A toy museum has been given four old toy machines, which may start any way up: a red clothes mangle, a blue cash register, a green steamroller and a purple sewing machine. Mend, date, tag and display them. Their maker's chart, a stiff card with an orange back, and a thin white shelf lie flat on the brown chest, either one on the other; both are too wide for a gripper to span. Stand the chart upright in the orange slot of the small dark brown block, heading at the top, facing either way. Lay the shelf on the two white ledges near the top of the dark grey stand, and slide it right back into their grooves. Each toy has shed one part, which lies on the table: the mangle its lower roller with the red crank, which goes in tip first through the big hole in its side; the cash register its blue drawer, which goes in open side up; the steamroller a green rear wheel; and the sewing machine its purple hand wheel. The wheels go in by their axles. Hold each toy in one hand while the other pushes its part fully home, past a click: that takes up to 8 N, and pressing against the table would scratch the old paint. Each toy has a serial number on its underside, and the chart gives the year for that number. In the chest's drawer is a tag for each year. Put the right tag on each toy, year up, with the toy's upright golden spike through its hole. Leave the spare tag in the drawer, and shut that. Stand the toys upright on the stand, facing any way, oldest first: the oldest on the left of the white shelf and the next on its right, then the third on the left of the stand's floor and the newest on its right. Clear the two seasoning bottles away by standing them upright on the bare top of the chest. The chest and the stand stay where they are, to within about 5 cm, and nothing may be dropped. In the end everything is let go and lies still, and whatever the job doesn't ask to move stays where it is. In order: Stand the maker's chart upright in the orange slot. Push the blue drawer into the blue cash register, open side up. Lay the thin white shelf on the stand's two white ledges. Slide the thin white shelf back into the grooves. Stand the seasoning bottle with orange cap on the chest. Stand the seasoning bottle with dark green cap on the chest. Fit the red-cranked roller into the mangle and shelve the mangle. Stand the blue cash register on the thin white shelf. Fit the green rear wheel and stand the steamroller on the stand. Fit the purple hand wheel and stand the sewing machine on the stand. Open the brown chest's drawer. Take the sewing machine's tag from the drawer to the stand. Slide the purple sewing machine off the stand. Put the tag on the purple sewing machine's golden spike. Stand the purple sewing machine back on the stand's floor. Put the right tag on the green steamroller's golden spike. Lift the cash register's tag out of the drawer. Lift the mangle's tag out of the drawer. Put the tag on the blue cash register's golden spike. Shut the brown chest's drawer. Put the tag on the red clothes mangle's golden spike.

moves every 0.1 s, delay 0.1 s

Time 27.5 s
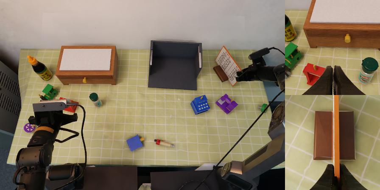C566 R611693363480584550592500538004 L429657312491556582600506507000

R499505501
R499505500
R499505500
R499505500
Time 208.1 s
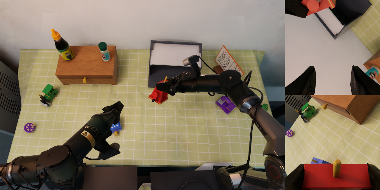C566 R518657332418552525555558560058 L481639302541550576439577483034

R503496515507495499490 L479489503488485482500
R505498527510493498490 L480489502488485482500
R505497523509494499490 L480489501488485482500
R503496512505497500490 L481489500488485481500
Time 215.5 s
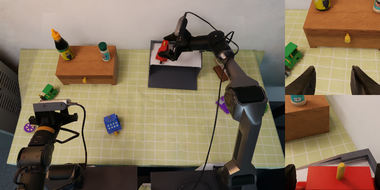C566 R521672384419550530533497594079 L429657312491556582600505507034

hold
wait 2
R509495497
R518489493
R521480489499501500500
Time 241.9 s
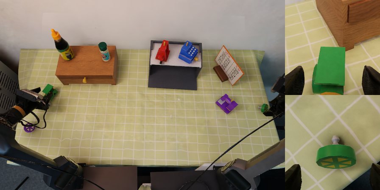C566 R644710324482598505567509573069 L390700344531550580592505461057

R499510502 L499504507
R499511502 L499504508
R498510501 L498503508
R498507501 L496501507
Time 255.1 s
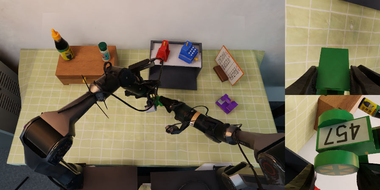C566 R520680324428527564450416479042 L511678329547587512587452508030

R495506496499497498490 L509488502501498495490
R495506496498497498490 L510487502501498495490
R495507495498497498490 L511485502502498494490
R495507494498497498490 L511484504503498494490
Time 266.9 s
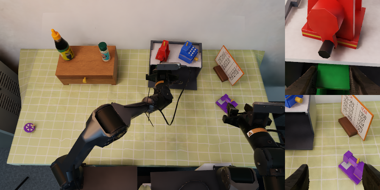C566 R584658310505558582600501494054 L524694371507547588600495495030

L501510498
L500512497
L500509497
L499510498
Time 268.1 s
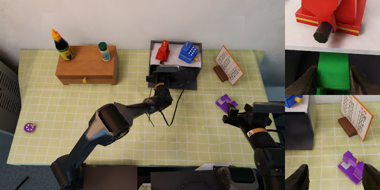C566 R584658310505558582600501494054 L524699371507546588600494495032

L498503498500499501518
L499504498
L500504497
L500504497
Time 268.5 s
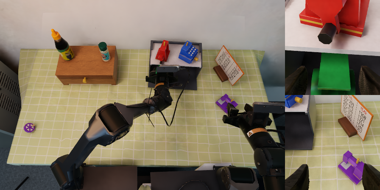C566 R584658310505558582600501494054 L524698371506545589600495496051

L500503498
L500502499
hold
hold
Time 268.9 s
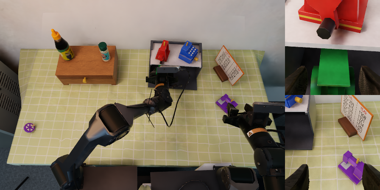C566 R584658310505558582600501494054 L524699370506546589600495496051

hold
hold
R487500506501496505540 L500495490
R474500511502492511540 L499490479
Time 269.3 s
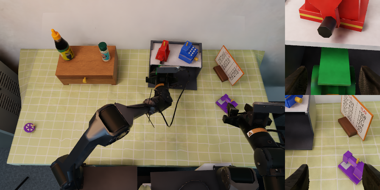C566 R584658310504558582600501494061 L524699370506546589600495496051

R464499517503490517531 L498478475501501497500
R459498521503490521512 L498465478503502492500
R460497523503492523500 L495456491505503487517
R463496524503495523500 L493452501506505484517
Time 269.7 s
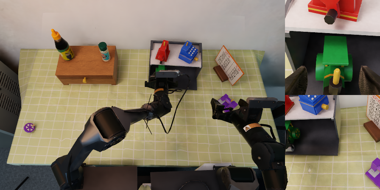C566 R573656315486554583598518505098 L523695363508546588600493495055

R472499526502500524500 L492452507505507482509
R480502527500504524500 L489453510504507481500
R490510527497509522500 L485454509502508481500
R497516526494513520500 L483456505501509481500
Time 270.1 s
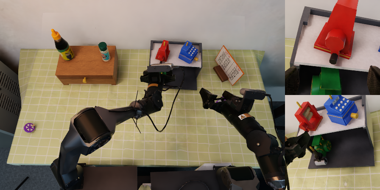C566 R563655323471546584590544507098 L520680364521539590596475488068

R503526524491516517500 L479461499499509483500
R506533522489517515500 L475464494497509484500
R507540520488518512500 L471471489494508487500
R507544518487518509500 L467477485493506489500
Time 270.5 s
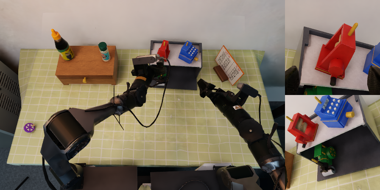C566 R563661331476547585580559490098 L513668364536535586588457481068

R507547515488518506500 L464485483492504492500
R506549513489518503500 L462490481491502494500
R507549508490518500500 L461496481490500496500
R508550505491518498500 L460499481490498497500
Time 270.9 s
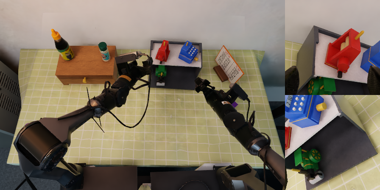C566 R564675337487557581572562468098 L501664359543539582583447482068

R512550499491519494500 L459503483490496499500
R514549494491519492500 L458505484491495500500
R519547488491518488500 L457508490491494500500
R523545484492518485500 L457511495491492500500
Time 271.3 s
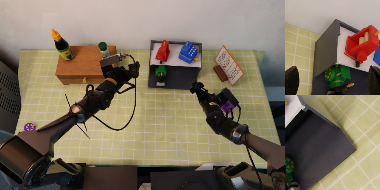C566 R566690337505564577567555450098 L488665354540547579583444492068

R526540480493517482500 L457512500491491501500
R529536477494516480500 L456513502491490501500
R531528474496515478500 L456513503492489501500
R532522473497514477500 L456513503492489500500
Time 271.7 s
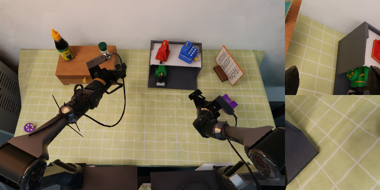C566 R572702332529566569566539435098 L475669354531555577583445506068

R531514473498512475500 L456513501492489500500
R532508474499511474500 L455513500491489499500
R532503475498509474500 L455514498491489499500
R533500477498508474500 L455514496491489498500
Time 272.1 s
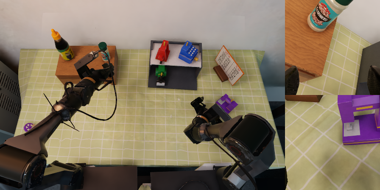C566 R579706325552557564565521427098 L461674356520562576582447522068

R532503488494505481500 L456514494491490498500
R530507498490503487500 L457515492491489498500
R522507501491502492500 L458515490491489498500
R513505499494500495500 L459515489491488498500
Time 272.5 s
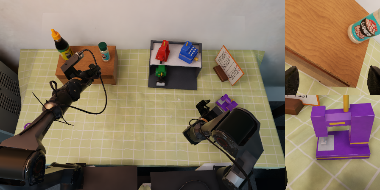C566 R587707323565550558564507423098 L447678355512569572577448537068

R506504498496499497500 L458515486490488498500
R504504497497500498500 L458516485490488498500
R504503497497500498500 L459516482490487498500
R504503497498500498500 L460516481490487497500
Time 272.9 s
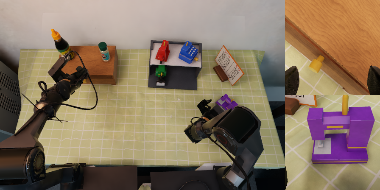C566 R589707323565550557564504423098 L433682352504575567570451551068

R504503497 L460517478489487498500
R503502497 L461516477489487498500
R502501498 L462516475489486498500
L462516473489486498500
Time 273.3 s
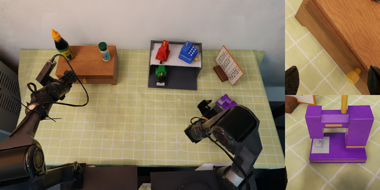C566 R589708323566550556564502423098 L420686346496580559560455566068

L463516472489485499500
L463516470489485499500
L464515469489485499500
L465514467489485499500
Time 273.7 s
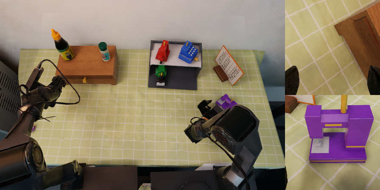C566 R589708323566550556564502423098 L408689339488586550549461578068

L466513466490484499500
L467512464490484499500
L468512463490484499500
L469511462489484499500
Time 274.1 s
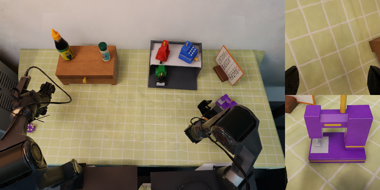C566 R589708323566550556564502423098 L397692330480590539534469589068

L470510460489483500500
L471510459489483500500
L472509458490483500500
L475509459490484500500
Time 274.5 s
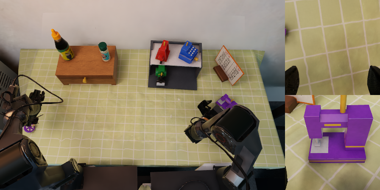C566 R589708323566550556564502423098 L387694319474593527518477596068

L483507469492488500500
L486508473493490500500
L488508475494490499500
L488509475494491499500
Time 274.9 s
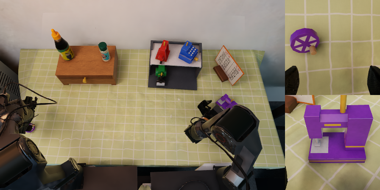C566 R589708323566550556564502423098 L381696311470594518506483598068

L490508478495492499500
L494507483495494499500
L496508488496496499500
L496510491497497499500
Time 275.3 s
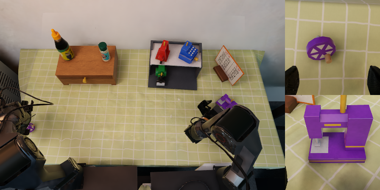C566 R589708323566550556564502423098 L378697307469594513499486599068

L496511492497498499500
L496511494
L495510495
L495509495
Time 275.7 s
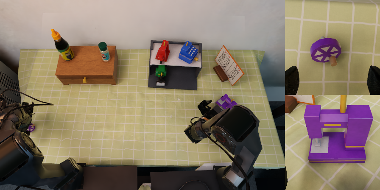C566 R589708323566550556564502423098 L377700306469595511498488599068

L496507495
L498504496
L498503496
L498502496
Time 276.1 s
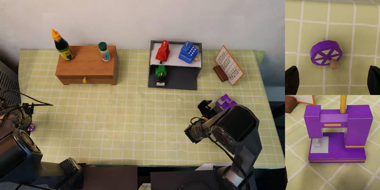C566 R589708323566550556564502423098 L377702306469595511498488599068

L499502496
L499502496
L499502496
L499501497
L500501498
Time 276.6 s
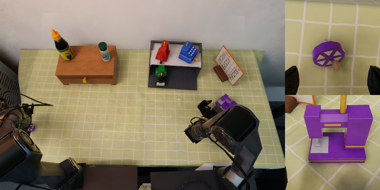C566 R589708323566550556564502423098 L376702305469595510497489599068

hold
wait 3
R508504506 L498509501495494500500
R515507511500501499500 L496516501491489499500
R515507510 L496513502491489500500
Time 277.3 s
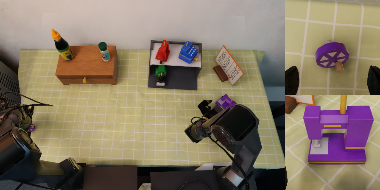C566 R591709324566550556564501423098 L376704304469595506493492599068

R512507510 L495511502493491501500
R509506509 L495511502494494501500
R508505509 L495511502495495500500
R507505507 L495509502496496500500
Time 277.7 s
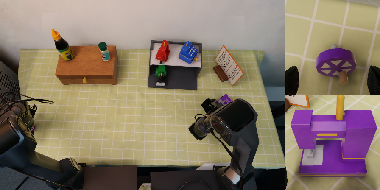C566 R595711326567550555564500423098 L375710304470595495483500599068

R506504507 L496507502497497501500
R505503507 L496506502
R504503507 L496505502
R503503507 L496505503
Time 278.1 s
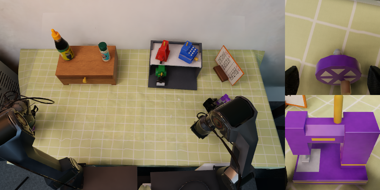C566 R598713327567550555564499423098 L374713303470595490480504598068

R503502507 L496504504
R502501506 L497502504
R500500505 L498500503
R499499504501501501460 L498499503501500500460
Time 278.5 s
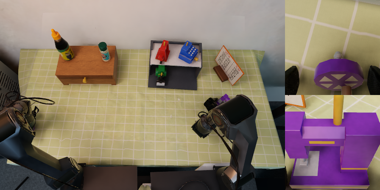C566 R599714328567550555564499423098 L373715303470595490480504598068

R499499504501501501460 L499499503500500500460
R499499503501501501460 L499499503500500500460
R500499502501501501460 L499498503500500500460
R500500502501501501460 L499498503501500500460
